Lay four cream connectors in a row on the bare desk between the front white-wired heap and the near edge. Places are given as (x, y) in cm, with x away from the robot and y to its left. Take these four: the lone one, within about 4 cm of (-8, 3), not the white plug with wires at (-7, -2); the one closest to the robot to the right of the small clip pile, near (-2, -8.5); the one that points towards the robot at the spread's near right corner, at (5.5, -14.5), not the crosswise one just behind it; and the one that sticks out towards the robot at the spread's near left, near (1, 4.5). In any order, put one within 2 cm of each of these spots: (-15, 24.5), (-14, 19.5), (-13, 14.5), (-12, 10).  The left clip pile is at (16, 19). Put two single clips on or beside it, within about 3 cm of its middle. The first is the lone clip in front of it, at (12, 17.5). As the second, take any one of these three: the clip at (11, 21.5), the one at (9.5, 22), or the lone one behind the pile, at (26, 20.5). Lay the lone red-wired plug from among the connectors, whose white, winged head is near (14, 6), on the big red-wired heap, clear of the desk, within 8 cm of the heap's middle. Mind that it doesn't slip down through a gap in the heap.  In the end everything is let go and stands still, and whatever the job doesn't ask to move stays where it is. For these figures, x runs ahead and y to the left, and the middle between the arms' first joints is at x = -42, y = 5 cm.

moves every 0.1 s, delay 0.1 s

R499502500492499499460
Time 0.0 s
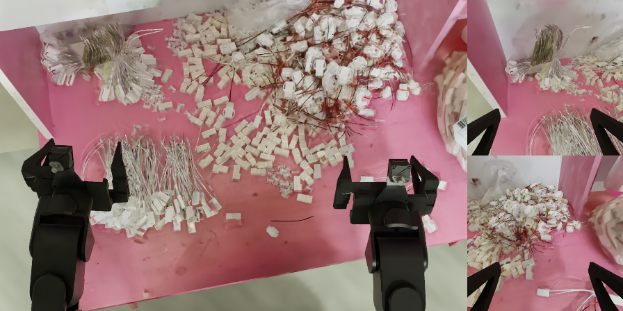C571 R557741330501538592600499500099e567735209 L446735334505534594600500495099e430735214

R500505500484497498460
R497496505485496498460 L501502499
R498491509486496497460
R497496508485496497473
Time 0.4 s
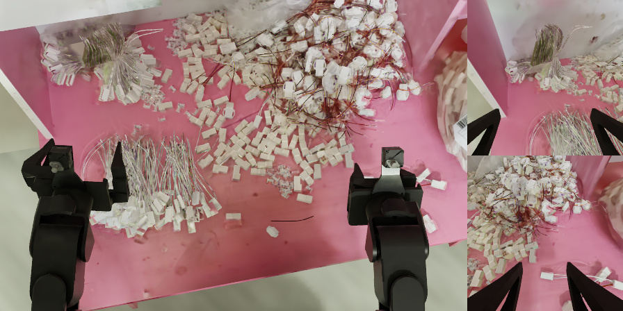C571 R556746328498560580600499503041e568735214 L446735334505534594600500495099e430735214

R495500508485496497489
R496503508484496497500
R496508507483496497500
R498510507482496497500
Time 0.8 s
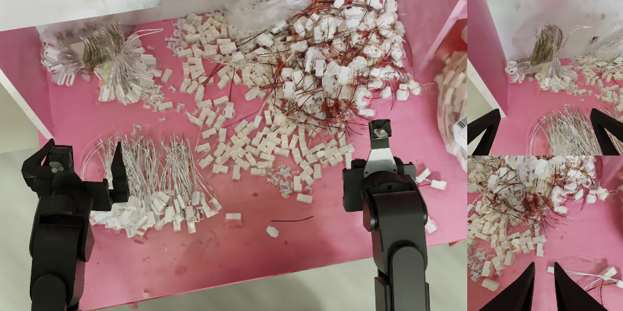C571 R552746330496578563600498509021e569734226 L446735334505534594600500495099e430735214

R497511507482496497500
R499510507482497497500
R499512505481497497500
R501512505481496497500e555467545
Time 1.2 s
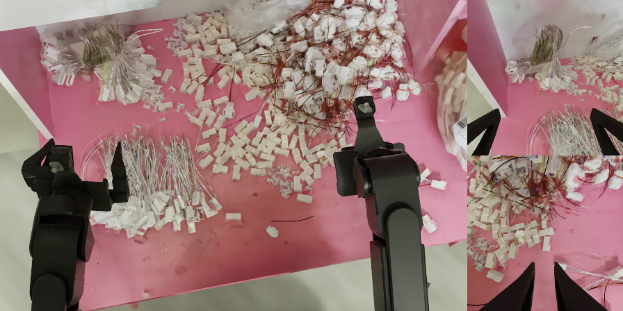C571 R550749331495592539599499515021e573730239 L446735334505534594600500495099e430735214

R501512504481496498500e585442559
R524514502489495487500
R519513503497499492500
R496513497
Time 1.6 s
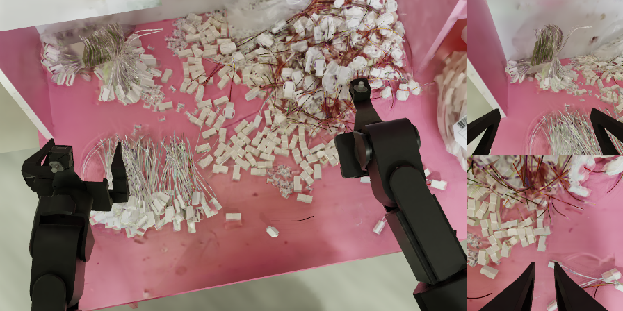C571 R552751333497597522598499519021e593716255 L446735334505534594600500495099e430735214

R496514495e509492504
R502514496e514488505
R512511498499500496500
R513504505
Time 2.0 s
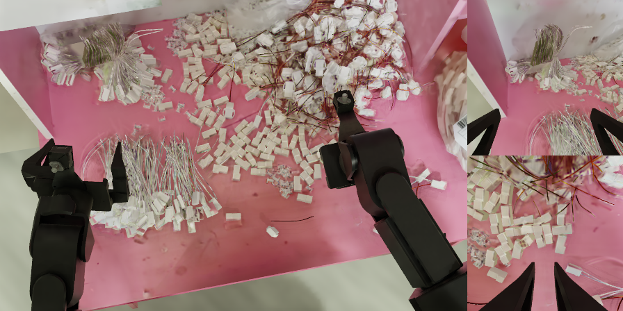C571 R547756331494598519598502522021e593715256 L446735334505534594600500495099e430735214

R508504503
R508505502e511488507
R507504501e511488507
R512501502500500496500
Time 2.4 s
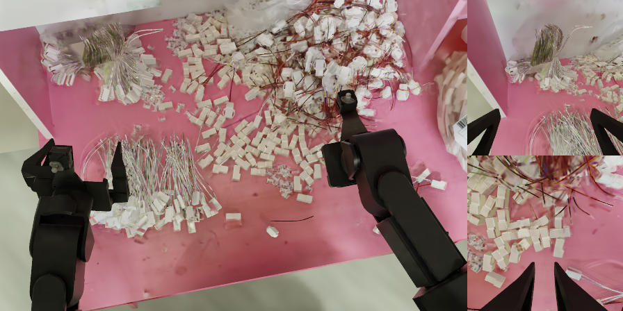C571 R547757331493598520598503521021e595714257 L446735334505534594600500495099e430735214

R509500503
R508500503
R508500503
R507500503
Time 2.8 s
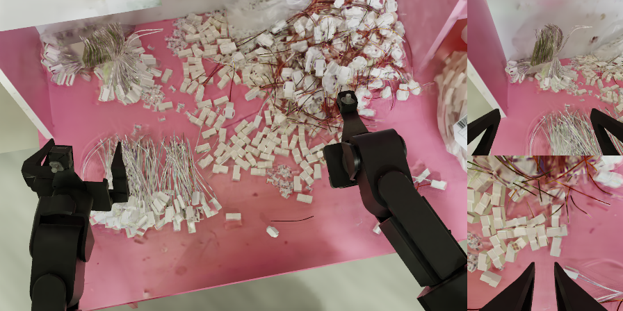C571 R548758331494598520598502521021e596712258 L446735334505534594600500495099e430735214

R506500502
R502500501
hold
hold
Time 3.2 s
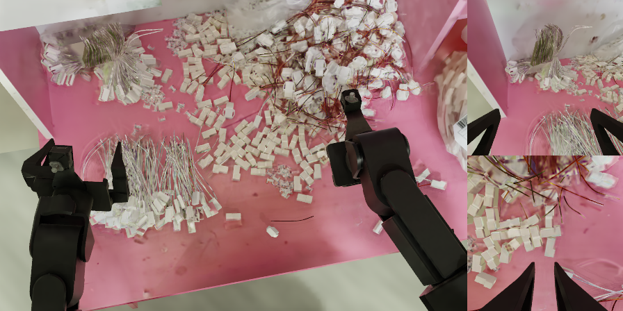C571 R549758332495598520598501520021e596712258 L446735334505534594600500495099e430735214

hold
R502505501500504500500
R504509502500507500500
R501510500499506501500
R498509498499503501500e501496505
R493509498e502494507
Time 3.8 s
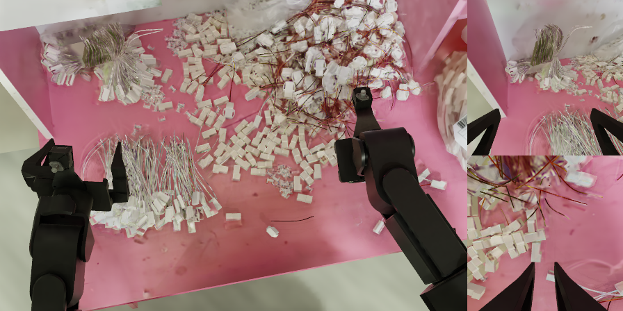C571 R553759333498598521599500512021e596712258 L446735334505534594600500495099e430735214

R495509496498498499500
R502505501
R502505502
R499505501
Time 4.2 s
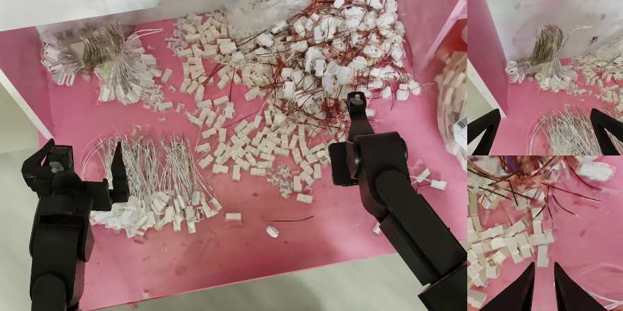C571 R551762333498598520599500512021e597711259 L446735334505534594600500495099e430735214

R498504500e504493507
R496502500e504493507
R498501499
R498502498
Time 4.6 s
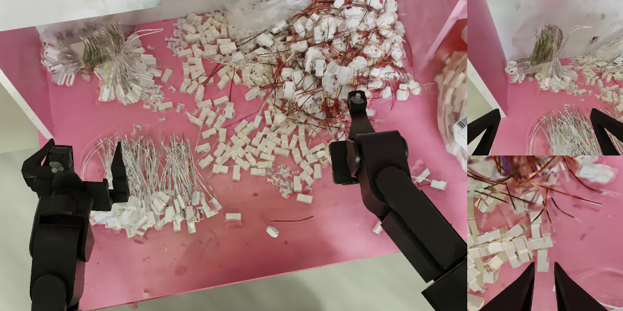C571 R551763333497598520599501512022e597709261 L446735334505534594600500495099e430735214

R498502498
R498502498
R498502498
R498501499
R499501499
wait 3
R499501499500500500495
R499501499500500500495
R500500500500499500495
R500500500500499500495
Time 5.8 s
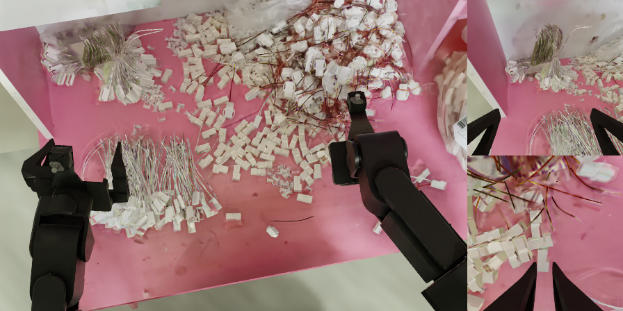C571 R551763333497598520599500512017e597709261 L446735334505534594600500495099e430735214

R500500500500500500495
R499500499500500500495
R499500500500500500495
R499500500500500500495
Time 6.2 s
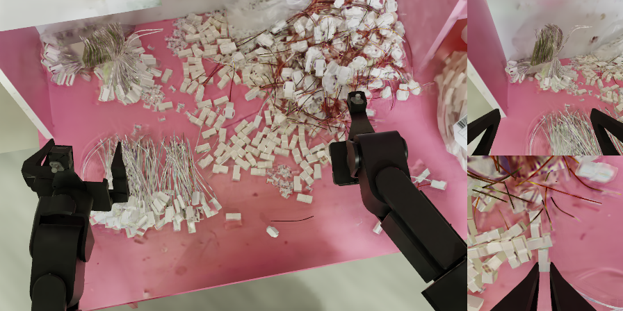C571 R551763333497598520599500512011e598709261 L446735334505534594600500495099e430735214

R500500500500500500495
R500500499500500500495
R500500500500500500507
hold
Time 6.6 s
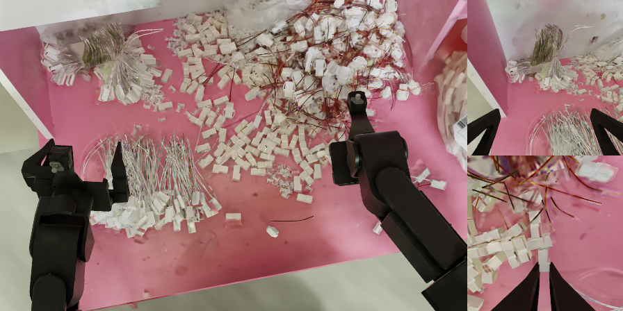C571 R551763333497598520599500512010e598709261 L446735334505534594600500495099e430735214

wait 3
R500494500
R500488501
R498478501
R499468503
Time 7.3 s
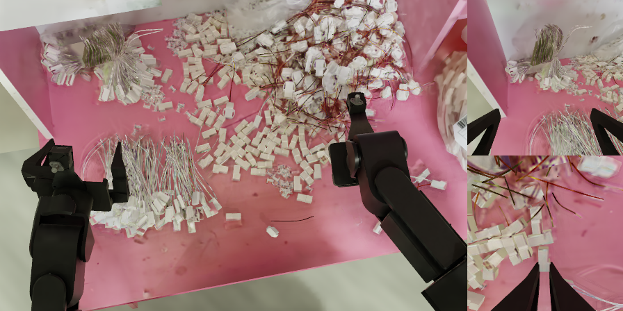C571 R551763332498598517599500512010e598708261 L446735334505534594600500495099e430735214

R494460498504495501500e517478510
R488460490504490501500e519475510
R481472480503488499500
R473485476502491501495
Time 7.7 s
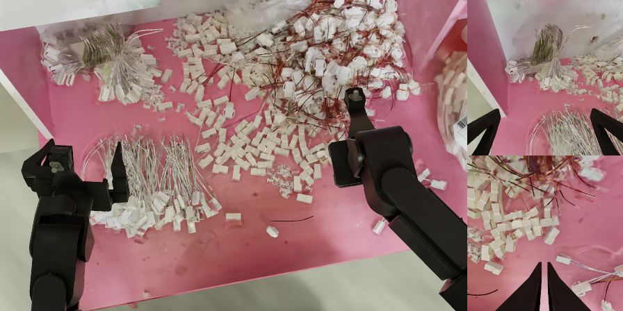C571 R549752329497598518598500518006e603703264 L446735334505534594600500495099e430735214

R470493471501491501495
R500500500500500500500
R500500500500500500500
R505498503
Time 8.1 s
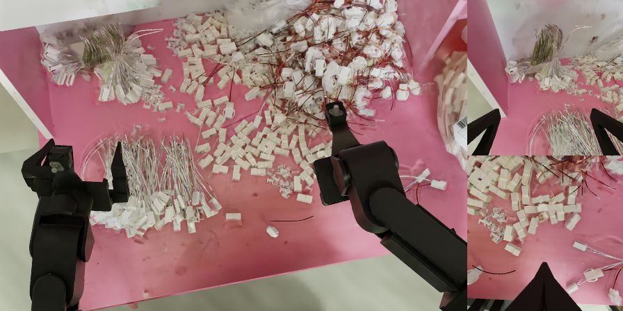C571 R544750323497598519597499524000e603702263 L446735334505534594600500495099e430735214

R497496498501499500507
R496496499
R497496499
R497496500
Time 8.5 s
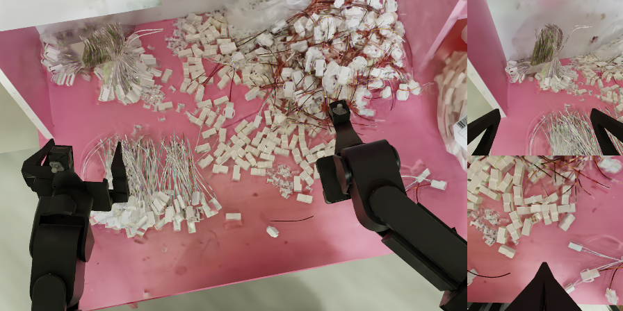C571 R545750324498598519597497524000e603702263 L446735334505534594600500495099e430735214

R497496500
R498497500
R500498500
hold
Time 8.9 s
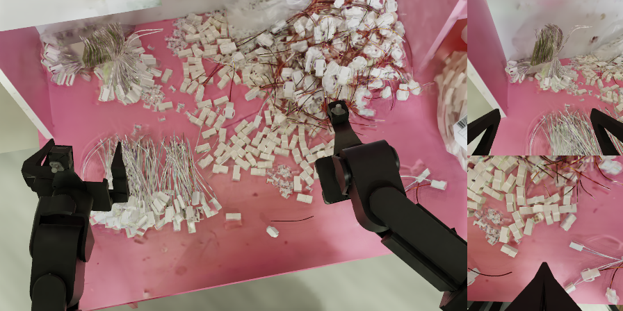C571 R544749323498598519597498524000e603702263 L446735334505534594600500495099e430735214

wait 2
R501500502500493501539
R503500504500486501539
R511501507500485500528
R518500513500486499508e519471509
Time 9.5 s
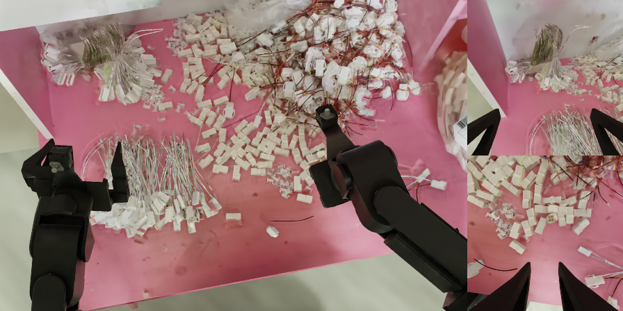C571 R542749323492598518592500539034e605701263 L446735334505534594600500495099e430735214

R521503516500486499500e517469512
R525504517501485497500
R524507515499487498500
R523507515499487498500
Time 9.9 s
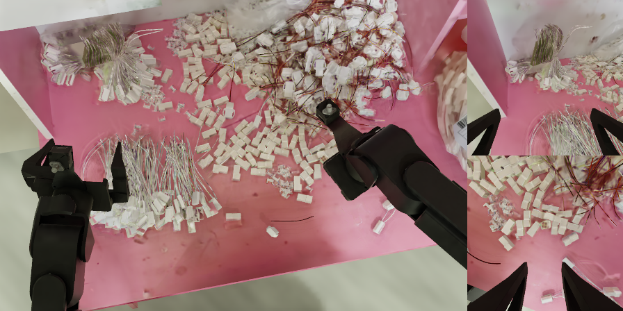C571 R546749327486598517579501562038e610692266 L446735334505534594600500495099e430735214

R523505517499487499500
R524505517499487499500
R524506517499488499500
R521506515499488499500
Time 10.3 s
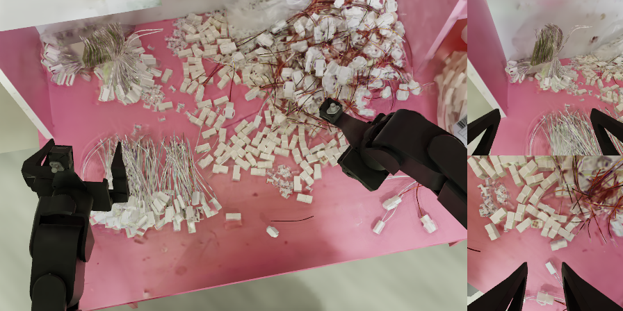C571 R550751331481597513560501580038e612686269 L446735334505534594600500495099e430735214

R514509511500495498500
R507510507
R501509502
R498509501
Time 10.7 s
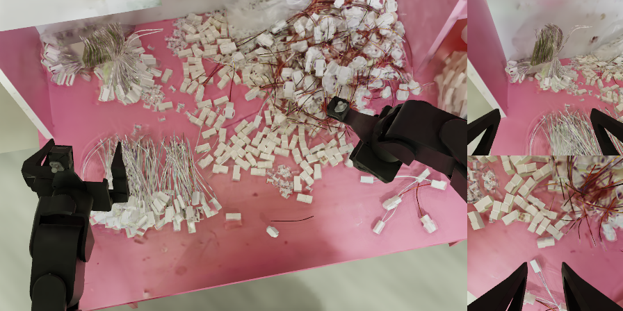C571 R554752334481598511553500585038e612684271 L446735334505534594600500495099e430735214

R497510501
R498508501
R499508500
R500509500
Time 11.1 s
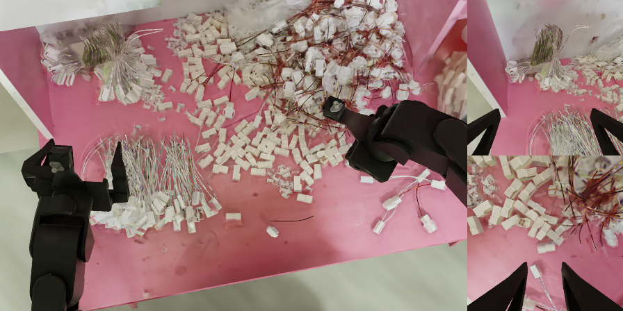C571 R552753334481597512553500585038e610684272 L446735334505534594600500495099e430735214

R500510500
R500511499
R501509498
R501508497
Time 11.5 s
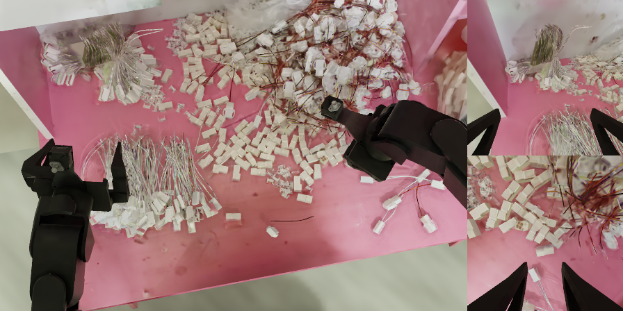C571 R552754335481597513553499585038e610685272 L446735334505534594600500495099e430735214

R501507498
R501507498
R501507498
R501506498
R501503499
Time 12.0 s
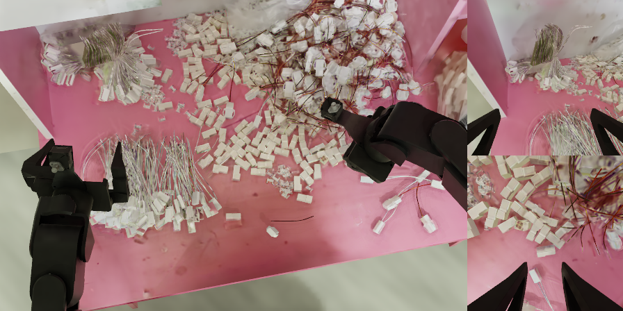C571 R552756335482598512553500585038e610685272 L446735334505534594600500495099e430735214

hold
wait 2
R499505501499497500500
R498509501499495500500
R499509503500496499500
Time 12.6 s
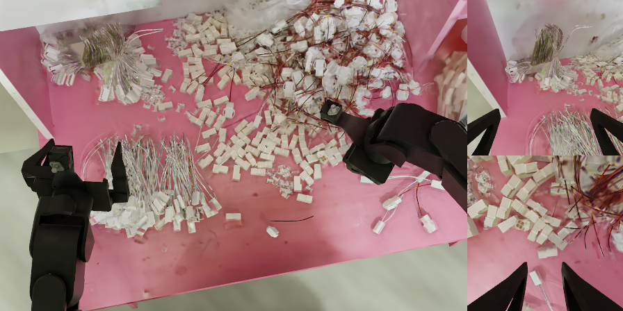C571 R552758334481598510552501586038e609686273 L446735334505534594600500495099e430735214

R501505504
R502504504
R501503503
R500502503
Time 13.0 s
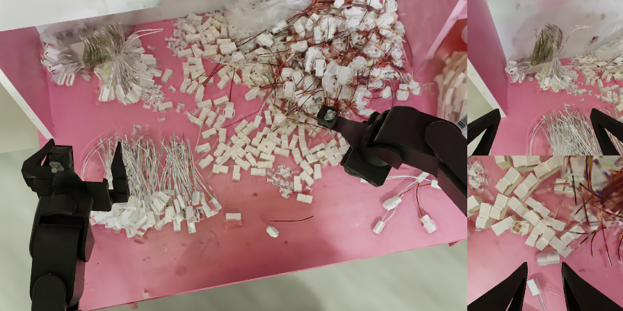C571 R552761334481598509550501587038e607687274 L446735334505534594600500495099e430735214

R500502504
R501502504
R501502504
R501500504
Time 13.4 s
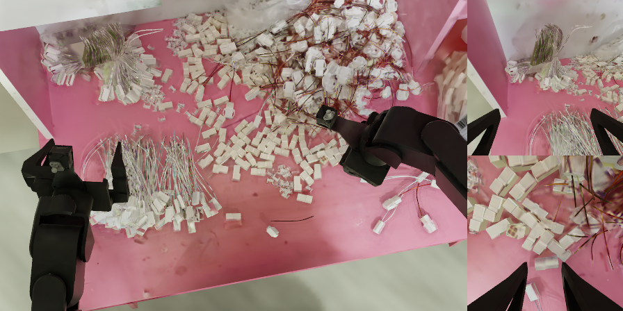C571 R552763335481598510550501587038e606687274 L446735334505534594600500495099e430735214

R501498503
R500497503
R500497502
R500497502
R500497503
R500498502
hold
R500499500500500500495
R500499500500500500495
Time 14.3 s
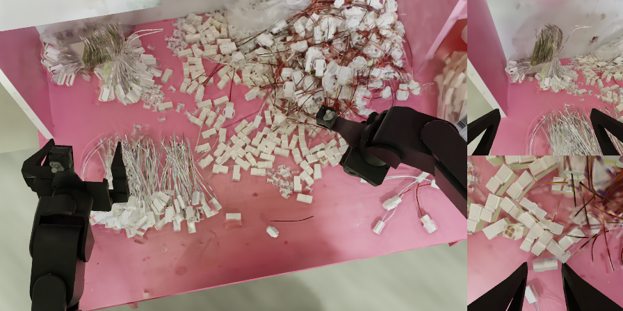C571 R552763335481598509550501587037e606687275 L446735334505534594600500495099e430735214

R500499500500500500495
R500500500500500500495
R500500500500500500495
R500500500500500500495
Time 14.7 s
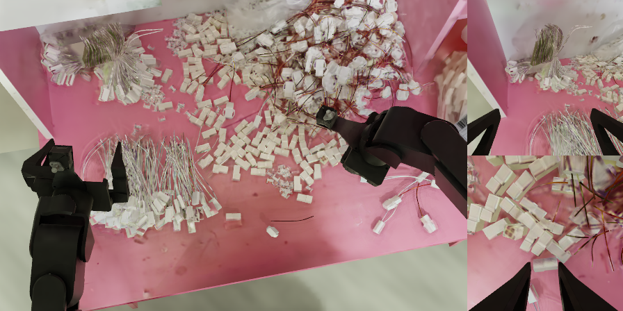C571 R552763335481598509550501587030e606687275 L446735334505534594600500495099e430735214

R500500500500500500495
R500500500500500500495
R500500500500500500495
R500500500500500500495
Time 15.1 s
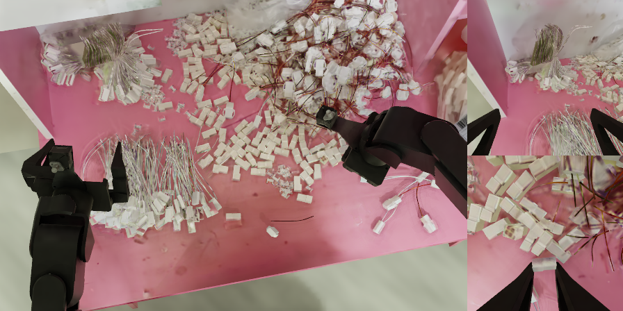C571 R552763335481598509549501587023e606687275 L446735334505534594600500495099e430735214

R500500500500500500495
R500500500500500500495
R500499500500500500508
hold
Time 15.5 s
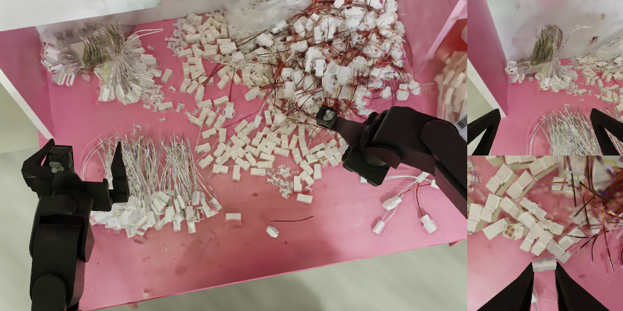C571 R552763335481598509549501587023e606687275 L446735334505534594600500495099e430735214

hold
hold
R500494501
R500488501
R499477502
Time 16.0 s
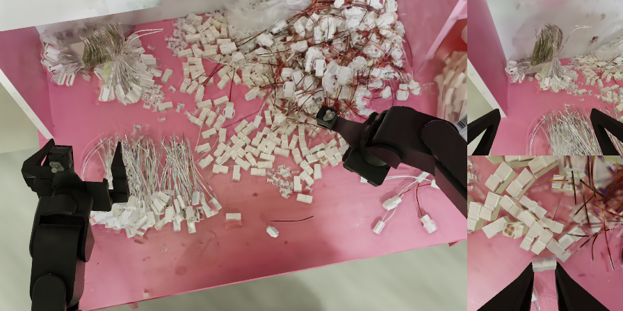C571 R552763335482598508549502587023e606687275 L446735334505534594600500495099e430735214

R497468503
R494464495503501501500
R489464484502503501500
R478477472501501502500
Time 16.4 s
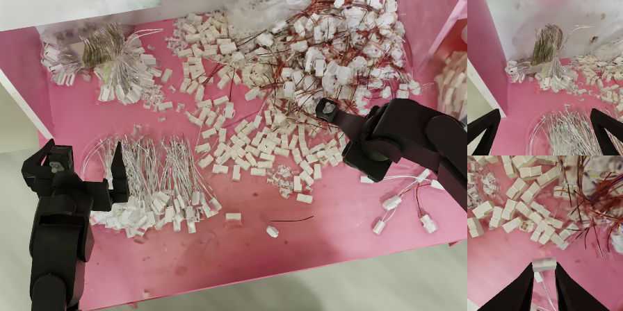C571 R550753333483598509552501586023e609685273 L446735334505534594600500495099e430735214

R473489468502500502500
R473500462
R483500474499499501500
R482498480
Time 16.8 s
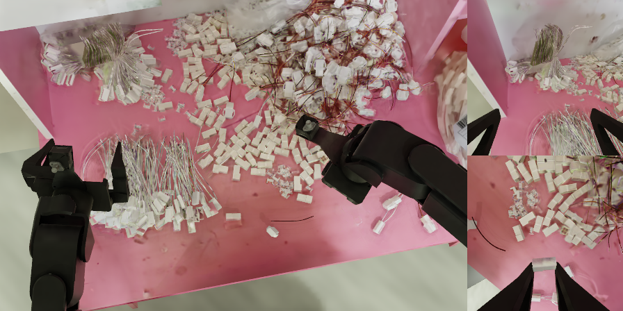C571 R541749323482598511554501584023e610687270 L446735334505534594600500495099e430735214

R476499479500502500500
R467501471
R470501476499498502500e492504506
R471499480e490502509
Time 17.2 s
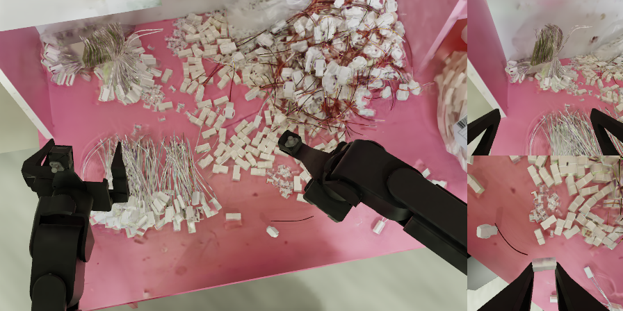C571 R534749317484598511557500582023e608691269 L446735334505534594600500495099e430735214

R472498482500500500500
R464494484502501502500
R469496484501498503500
R472500480499498502500e486503510
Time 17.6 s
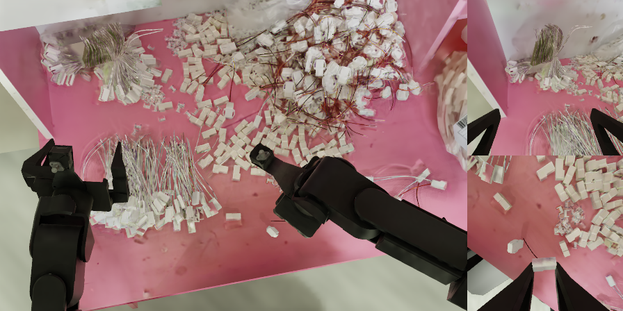C571 R523748312483598512559500581023e603694273 L446735334505534594600500495099e430735214

R473502480499502500500e482503513
R466499479
R469492488502498502500
R472494487
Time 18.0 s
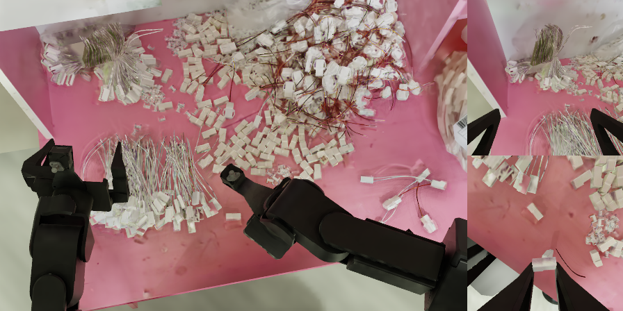C571 R513750305484598511561501579023e596697276 L446735334505534594600500495099e430735214

R472498484500501501500e477502514
R464498480499501502500e469502518
R471495485
R473493490501499501500
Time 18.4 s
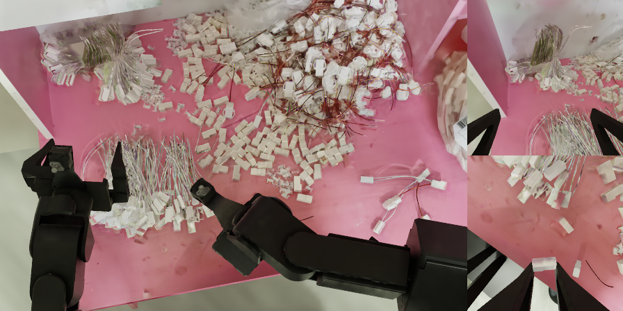C571 R502750299484598511563502578023e586699281 L446735334505534594600500495099e430735214

R473496490501502500500e471498515
R462497484e461498518
R472496490501498501500
R477502493501501500500
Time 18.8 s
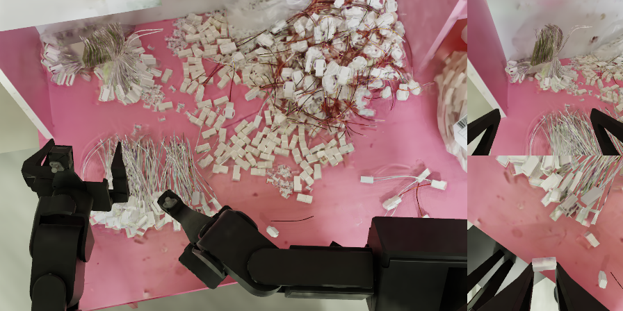C571 R491749294483598511564502577023e575699286 L446735334505534594600500495099e430735214

R476508494501503499500e468498510
R468511488499502499500e460498511
R476504493
R489510502
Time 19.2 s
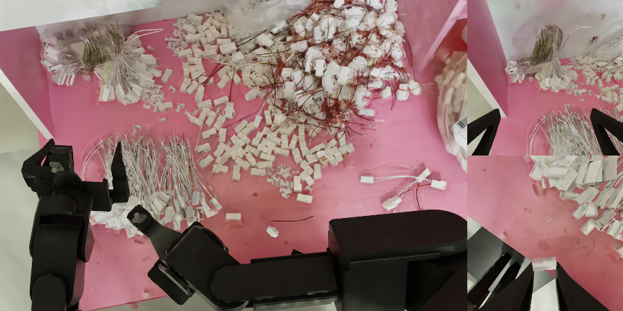C571 R480751289484598511565503576023e564700289 L446735334505534594600500495099e430735214

R498519505501503499500
R500522503501504499500e493500501
R499520498e492499501
R498514497
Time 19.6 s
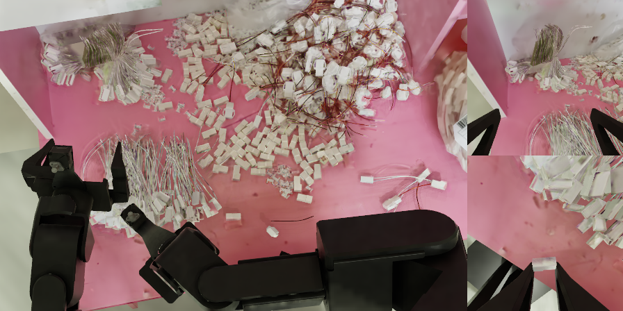C571 R479757290483598513568502574023e560701289 L446735334505534594600500495099e430735214

R496507503
R499508502
R499508502
R499508500
